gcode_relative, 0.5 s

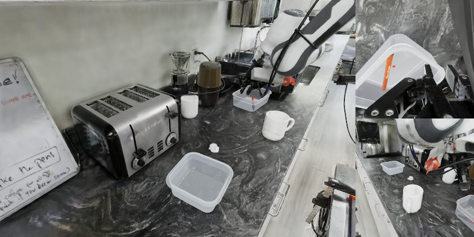R 585 -277 106, 38 -19 -90, 78 59 20, 26. Camera 321 519 447, 55 -66 -52, -78 -63 -3

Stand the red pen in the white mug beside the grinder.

G91 G1 X-3.8 Y-67.6 Z-4.4 A3.6 B3.0 C-5.2 S26.9
